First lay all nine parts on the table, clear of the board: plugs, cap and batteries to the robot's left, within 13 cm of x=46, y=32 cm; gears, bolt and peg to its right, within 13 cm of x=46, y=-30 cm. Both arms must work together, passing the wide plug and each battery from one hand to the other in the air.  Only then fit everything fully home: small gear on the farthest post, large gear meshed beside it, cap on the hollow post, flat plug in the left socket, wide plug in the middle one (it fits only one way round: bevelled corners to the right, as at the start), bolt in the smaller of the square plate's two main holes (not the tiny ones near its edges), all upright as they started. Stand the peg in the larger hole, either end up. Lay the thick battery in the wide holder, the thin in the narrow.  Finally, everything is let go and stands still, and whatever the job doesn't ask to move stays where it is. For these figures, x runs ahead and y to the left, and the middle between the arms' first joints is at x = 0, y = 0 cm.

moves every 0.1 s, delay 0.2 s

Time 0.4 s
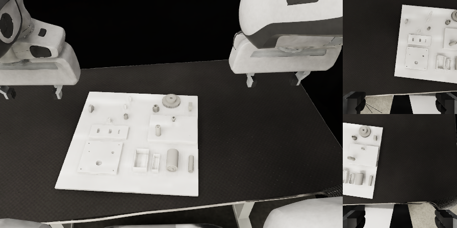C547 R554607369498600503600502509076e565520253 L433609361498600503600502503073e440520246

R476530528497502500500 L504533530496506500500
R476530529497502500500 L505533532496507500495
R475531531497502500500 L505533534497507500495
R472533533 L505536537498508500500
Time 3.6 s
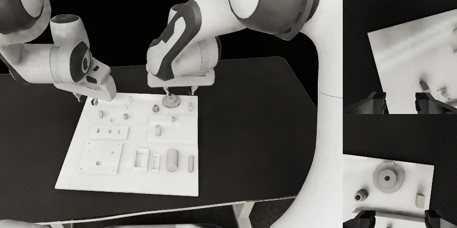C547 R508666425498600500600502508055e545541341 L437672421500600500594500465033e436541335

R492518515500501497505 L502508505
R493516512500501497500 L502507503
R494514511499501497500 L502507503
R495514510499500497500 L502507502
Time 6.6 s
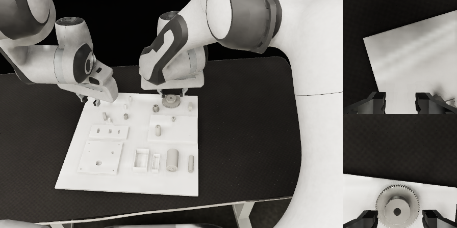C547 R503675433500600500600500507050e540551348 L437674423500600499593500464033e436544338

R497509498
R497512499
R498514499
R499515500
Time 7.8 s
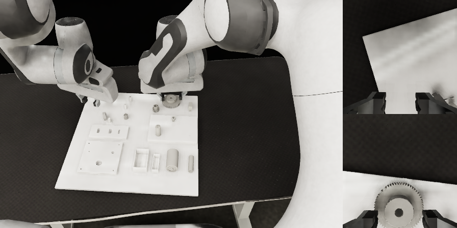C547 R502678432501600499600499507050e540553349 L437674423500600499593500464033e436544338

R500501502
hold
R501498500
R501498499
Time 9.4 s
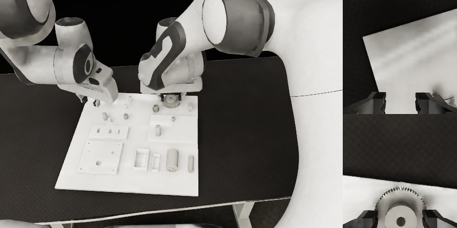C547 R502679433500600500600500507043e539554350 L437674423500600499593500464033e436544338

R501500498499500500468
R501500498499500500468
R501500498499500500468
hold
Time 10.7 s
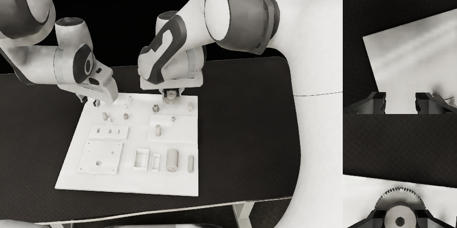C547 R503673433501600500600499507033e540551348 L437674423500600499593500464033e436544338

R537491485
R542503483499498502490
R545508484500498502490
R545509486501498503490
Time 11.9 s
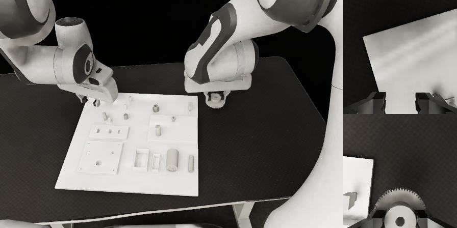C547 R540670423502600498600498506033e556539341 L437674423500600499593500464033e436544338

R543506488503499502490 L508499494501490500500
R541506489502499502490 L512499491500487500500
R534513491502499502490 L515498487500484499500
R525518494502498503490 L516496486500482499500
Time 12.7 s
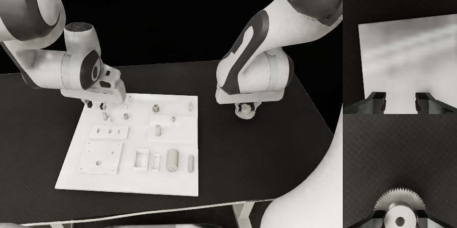C547 R562675416502600498600498506033e564538340 L442676420498600500599502484033e440544338

R499513506502499502490 L510489487500488498500
R499511507502499502490 L508490488500489497500
R499510508503499502490 L508491489500490497500
R500510508503499502490 L508491489500489497500
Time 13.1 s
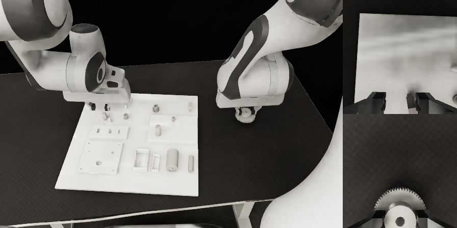C547 R562678415501600498600499506033e564539342 L446676418497600500600503498033e443543336

R500511508502499502490 L509492489500488498500
R500512508502499502490 L510491489500488498500
R500511508502499502490 L508491490500491498500
R500510509502499502490 L506491492500494497500
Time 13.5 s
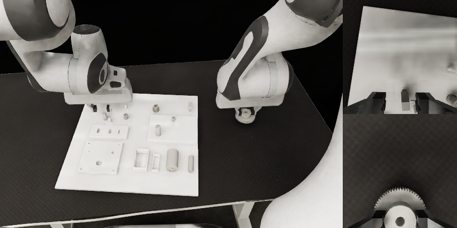C547 R562678415501600498600499506033e564539342 L448675416498600500600502508033e444542335

R500509509503499502490 L503492493500496497500
R500508510503499502490 L501492494500497497500
R500508509 L501492494500498497500
R500506507 L502492495500498497500
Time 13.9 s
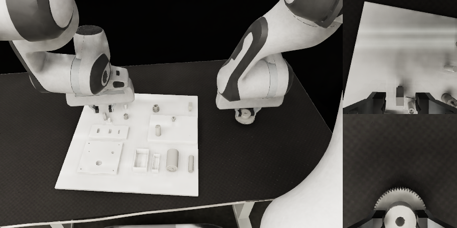C547 R562679415501600499600499506033e564540343 L449675415497600500599503512033e445541335

R500504505 L502493495
R500501503 L502494496
L502497498
hold
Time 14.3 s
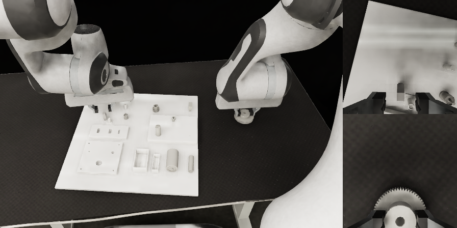C547 R562681417500600500600500507033e565542344 L449674414499600500599501515033e445540334

L501502500
L501502501
L501502501
L501502501
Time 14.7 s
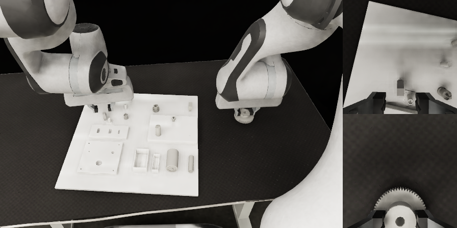C547 R562681417500600501600500507033e565542344 L449673413500600500599500515033e445539333

L501502501
L500502501
L500502501
L500502501
L500502501
R500499499500500500518 L499507501
R500497500500500500518 L498511501500498500500
R500495500500500500518 L498514501
R500493500 L498516502
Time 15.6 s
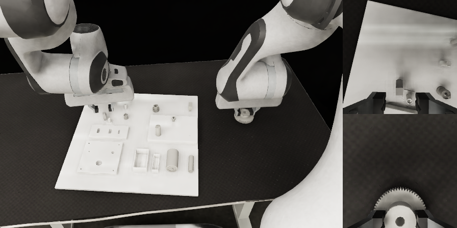C547 R562681417500600501600500507039e565542344 L449673413500600500599500514033e445539333

R500487500 L499515504
R500483500 L499513505
R499480500 L499510506
R499478499 L499507506
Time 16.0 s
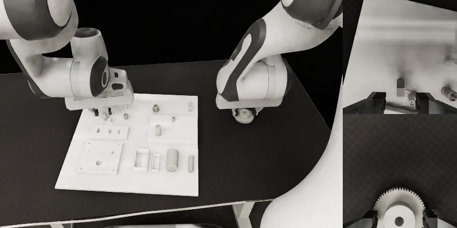C547 R562681417500600501600500507050e565542344 L449676412500600499599500515033e445540334

R499477498 L500506507
R499477496 L500506507
R499477495 L500506507
R498480494 L500506507
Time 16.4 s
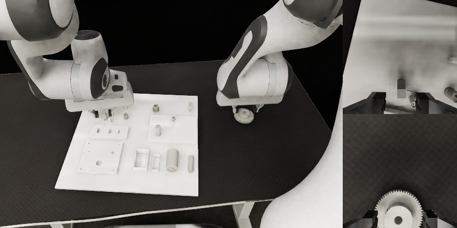C547 R563678419500600502600500507050e565541343 L449677412500600499599500515033e445541335

R498483493 L500507507
R498486492 L500507507
R498488492 L500507507
R498489492 L500505505
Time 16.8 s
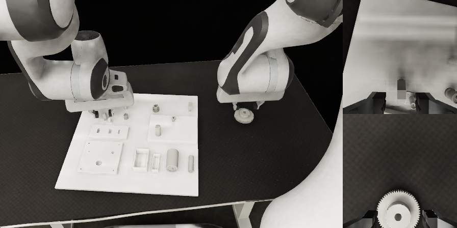C547 R563676419500600502600500507050e565539342 L449678412500600500599500515033e445541335

R499489493 L500505505
R499491494 L500505505
R500494496 L500505505
R500498498 L500505505
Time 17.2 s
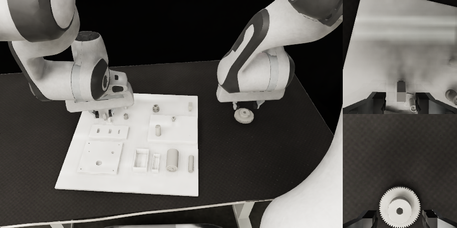C547 R562674418500600501600500507050e565538340 L449678412500600500599500515033e445542335

L500505505
R500503501 L500505505
R500503502 L500505505
R500503503 L500505505
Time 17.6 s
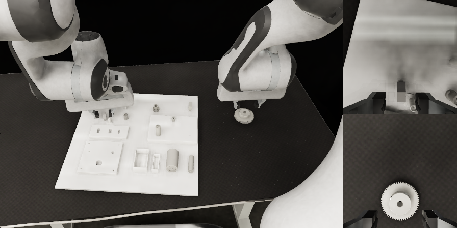C547 R562672417500600501600500507050e565536339 L449678412500600500599500515033e445542335

R500503503 L500505505
R500503503 L500505505
R500503503 L500505505
R500503503 L500505505
R500503503 L500505505
R500503503 L500507507
R500502503 L500509510
R500501504 L500509510
R500501503 L500509510
R500500502 L499508508
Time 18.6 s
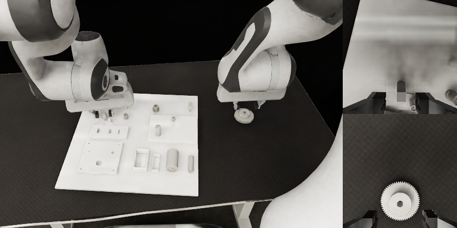C547 R562673417500600500600500507050e565537339 L449678413500600500599500515033e445542336

L499505505
L499501502
L499497500
L500496499
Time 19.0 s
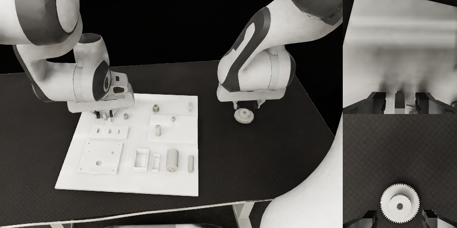C547 R562673417499600500600500507050e565537339 L449681415500600500599500515033e445544338

L500496498
L500496498
L500496498
L500496498
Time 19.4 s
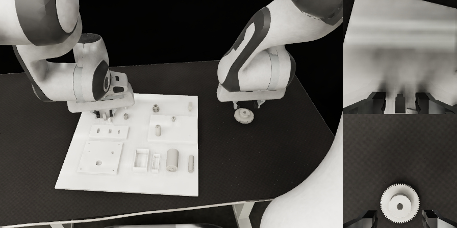C547 R562673417499600501600500507050e565537339 L449681415500600500599500516033e445545338

L500496498
L500496498
L500496498
L500497497
L500498496
L500499496
L500500496
L499500496
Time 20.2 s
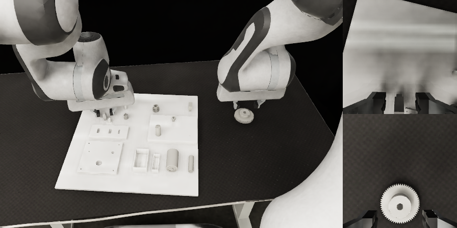C547 R562673417499600501600500507050e565537339 L449680416500600501599500516033e445544338

L499500497
hold
hold
hold
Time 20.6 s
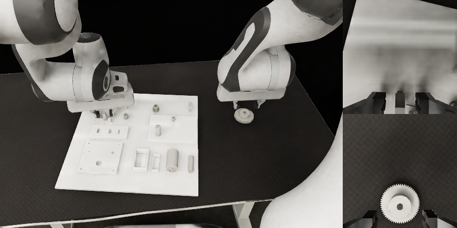C547 R562673417499600501600500507050e565537339 L449680415500600500599500516033e445544337

hold
R485500501 L500500501500500500467
R470500502 L500500501500500500467
R469500502 L500500501500500501482
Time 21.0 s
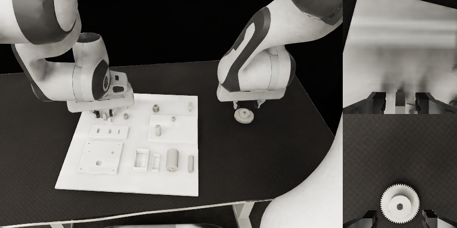C547 R562673417499600501600501507050e564537340 L449680415500600500599500516025e445544337

R461501503 L500500501500500500491
R457501505 L500500501500500500491
R453501506499503499500 L500500501500501501491
R464501507499503499500
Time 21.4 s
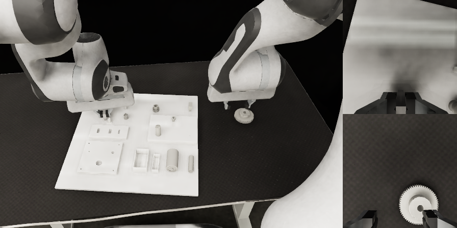C547 R553673417499600501600501510050e561537340 L449680415500600500599500516009e445544337

R464502508499503499493
R462503508499503499493
R457504508498503498500
R466504507498503498505
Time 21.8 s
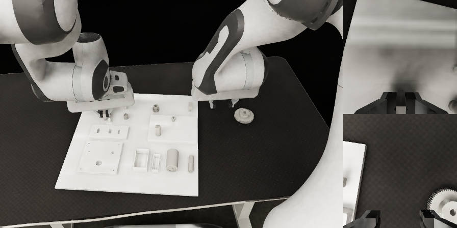C547 R540672418498600502599501510039e556538340 L449680415500600500599500516009e445544337

R463504507498503498500 L497492501
R462503507498503498500 L495484501
R457503508498503498500 L492476501
R467503507498503498500 L493479500
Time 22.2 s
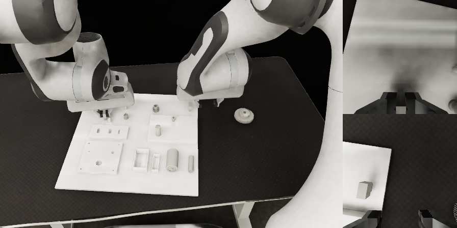C547 R530673419498600502599502510042e552539340 L449679415500600500599500515009e445543337

R464503507498503498496 L479486499500501500491
R462503508498503498500 L466495497500503500491
R457503508498503498500 L454501496499504500491
R465503507498503498505 L461503495499504499491
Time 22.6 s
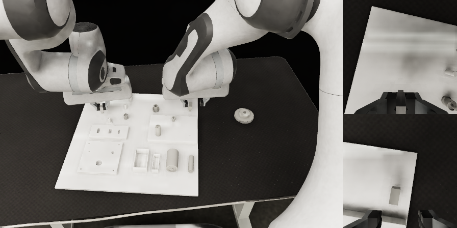C547 R519673419498600501599502510037e547540341 L446673416499600501599501516009e444541334

R463503507498503498500 L459503496500504499491
R462503508499503497500 L460504497500505499491
R459503508499503497500 L459504498500506499491
R465503508499503497500 L467504498500505499491
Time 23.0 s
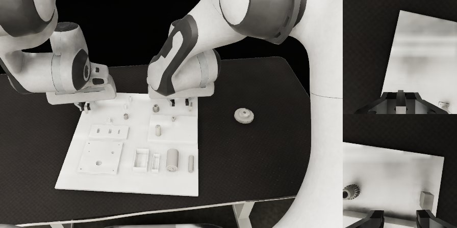C547 R508673420498600501599502510036e543543342 L434673416499600500599501514009e439540334

R468503507499503497500 L471508499500505499491
R473503507499503497500 L477511500500504499491
R477503508499503497500 L482514501500504499491
R479502507499503497500 L484516502500504499491
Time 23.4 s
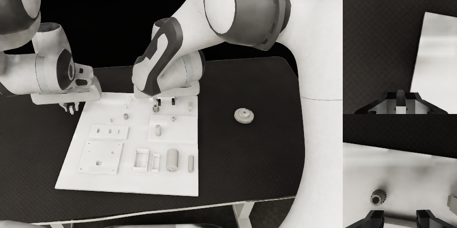C547 R497673421497600501599502510036e538545343 L423673415499600500599501511009e434540334

R482502507499503497500 L486518502500504499491
R486502505499503497500 L490517503501503499491
R491502505499502497500 L493518505501503499491
R495501504499502497500 L496519507502502499491
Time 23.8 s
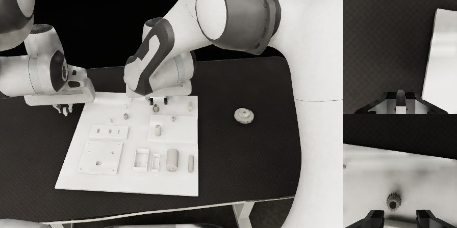C547 R491673422497600501600503510036e536547343 L419674414499600499600501509009e433541335

R497501504499503497500 L497520508502502499491
R498501503499503497500 L498522508502502499491
R498501503499503497500 L498523509502502499491
R498501503499502497500 L498520509502502499491
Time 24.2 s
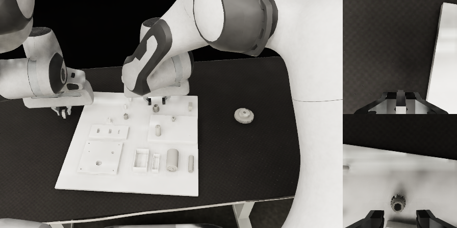C547 R490674422498600500600502509036e535548343 L418676413499600498600501509009e432542335

R499501503 L498517510502502499491
R500501502 L497514510502502499491
R502501502 L497512510502502499491
R502500501 L497512509502502499491
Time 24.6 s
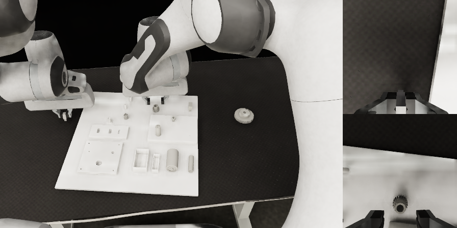C547 R489674423499600499600501507036e535549344 L418679413499600498600501508009e432543337

R502499500 L497512509502502499491
L498511507
L498509505
L500505503
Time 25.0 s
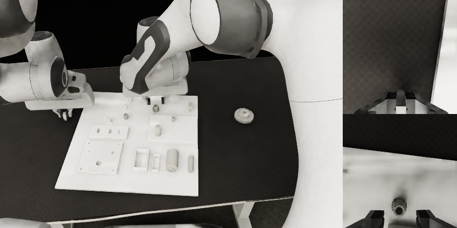C547 R490674423500600499600500507036e534549344 L418680414499600499600501507009e431544337

L500501502
hold
hold
hold
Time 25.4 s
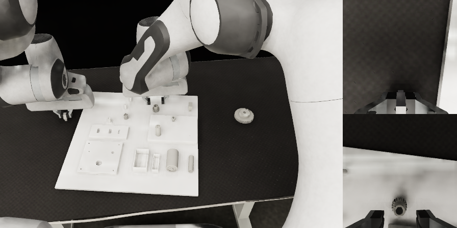C547 R490674423500600499600500507036e534549344 L417682416500600500600500507009e430546339

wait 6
R500504499 L501498499500500500518
R499510499 L501497499500500500518
R499513499 L501495499500500500517
R499516499 L501493499
R499516499 L501486499
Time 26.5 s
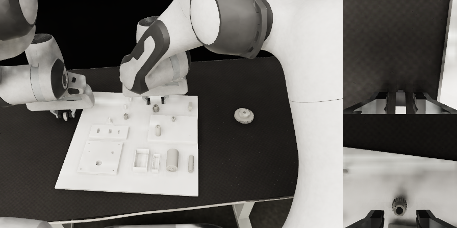C547 R490674423500600499600500507036e534549344 L417682416500600500600500507028e430546339

R499515500 L501481499
R499512502 L501477498
R498510503 L501477498
R498509503 L501476496
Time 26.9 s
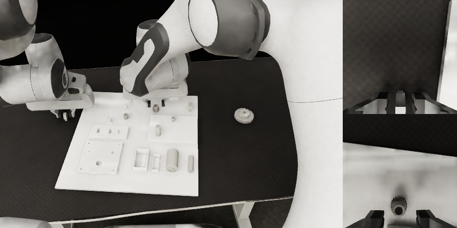C547 R490676422501600498600499507036e534550344 L417681416500600500600500507026e430546339

R497509503 L501477494
R497509503 L501477493
R498508503 L501477492
R498507503 L501476491
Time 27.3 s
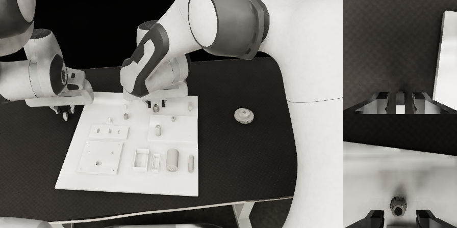C547 R490677422501600498600499507036e534550345 L417678417499600502600500507026e431544338

R499504503 L501478491
R499501503 L501481490
R499499502 L501484489
R500498501 L501486489
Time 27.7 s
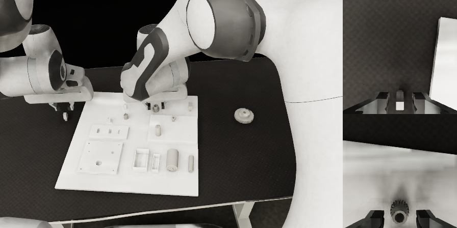C547 R490679422500600499600500507036e533552345 L417675418500600502600500507026e431543337

L501487488
L501487488
L501488490
L500490493
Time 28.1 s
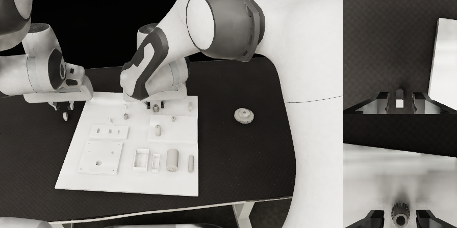C547 R489679423500600500600500507036e533552346 L417675418500600501600500507026e431542336

L500494496
L499499498
L499502500
L499504501
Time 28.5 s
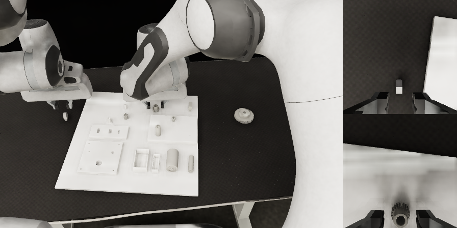C547 R489679423500600500600500507036e533552346 L418671415500600500600500507026e431539333

L500503502
L500503503
L500503503
L499503503
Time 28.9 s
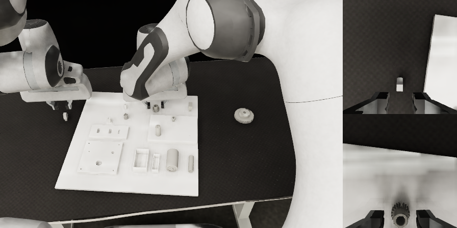C547 R489679423500600500600500507036e533552346 L417671415500600500600500507026e431539333

L499503503
L499503503
L499503503
L499503503
R500499499500500501464 L499503503
R500499499501500501464 L499502504
R500499499501500501478 L499502504
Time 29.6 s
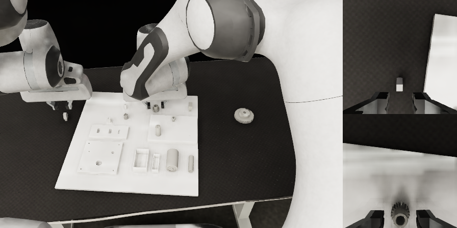C547 R489679423500600499600500507029e533552346 L417671414500600499600500506026e431539333

R500499499501500501486 L500501504
R500499499501500501486 L500501502
R500499499501500501486
R503486498 L515500500
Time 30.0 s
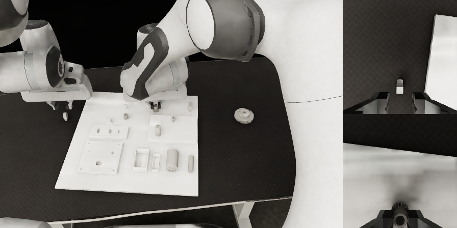C547 R489679423500600499600500507015e533552346 L417672415500600500600500506026e431540334

R507472497 L530501499
R507473498 L529501499
R520478493 L537501497
R533487487 L540502496
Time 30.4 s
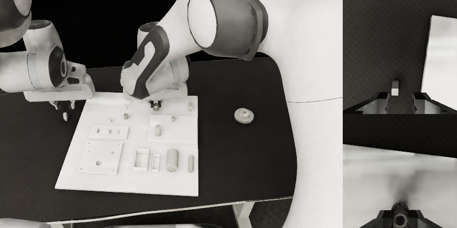C547 R490676423500600501600500507015e534550344 L420672416499600500600501506026e433540334

R544494483 L543502494
R537498486 L535502494
R538498486 L536502493500499499505
R538498486 L538502492500499499505
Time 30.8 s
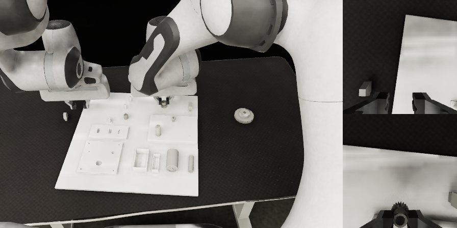C547 R498672420500600501600500505015e538544341 L432673417499600500600501506026e437540334

R542498484499497501490 L542501492
R534498487499497501490 L535501492
R536497487 L537501492
R537497487 L538501492
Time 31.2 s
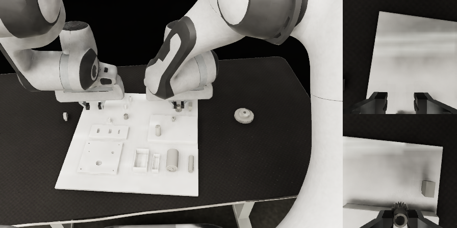C547 R510672416500600500600500505015e543540340 L443673416499600500600501507029e442541335

R542497486 L541502493
R534497489 L534501493
R536497488 L531501494
R537497488 L529501496
